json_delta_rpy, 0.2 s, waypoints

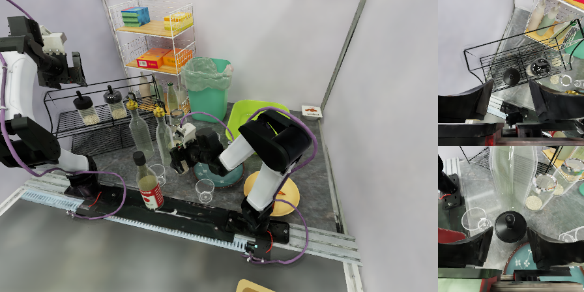R 179 22 82, 34 88 -32, 93 -36 0, 83. L 214 408 324, 75 29 -60, 35 -94 0, 83. Camera -359 -259 682, 72 17 -68, 23 -97 0

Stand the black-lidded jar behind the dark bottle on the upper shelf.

{"right": {"position": {"x": 4.6, "y": 5.1, "z": 11.4}, "rotation": {"roll": 1.5, "pitch": -0.9, "yaw": -0.6}, "grip": 0.51}, "left": {"position": {"x": 0.2, "y": 0.4, "z": -0.3}, "rotation": {"roll": 0.3, "pitch": -0.6, "yaw": -0.3}}}
